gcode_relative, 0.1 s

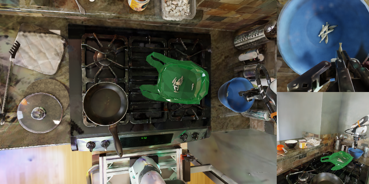R 433 -477 141, -2 1 -100, -41 91 2, 6. Camera 452 209 770, -1 -21 -98, 0 -98 21

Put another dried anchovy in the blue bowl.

G91 G1 X-0.5 Y-2.2 Z-12.0 A0.1 B-0.1 C-0.1 S0.0
